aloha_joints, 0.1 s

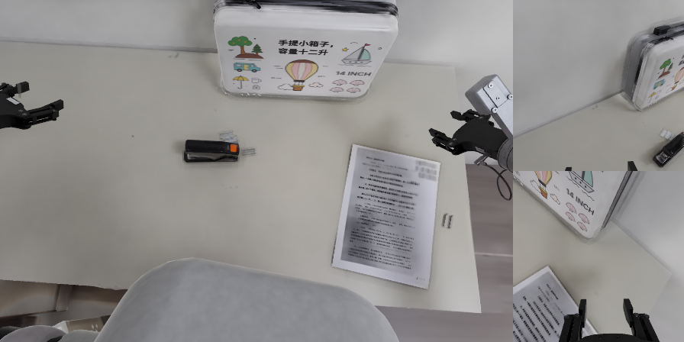R joints 1 47 12 -110 -3 45 63, 463 -305 175, 58 36 -73, 69 -69 21, 46. L joints 26 41 -57 -119 -18 57 -67, 364 431 269, 75 -31 -58, -36 -93 2, 70. Camera 115 18 828, 29 4 -95, 15 -99 0
[0.457, 0.724, -0.991, -2.075, -0.317, 0.988, -1.165, 1.00, 0.011, 0.825, 0.201, -1.921, -0.045, 0.788, 1.106, 0.65]

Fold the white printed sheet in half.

[0.457, 0.724, -0.991, -2.075, -0.317, 0.988, -1.165, 1.00, 0.148, 0.913, -0.004, -1.840, -0.093, 0.767, 1.172, 0.54]
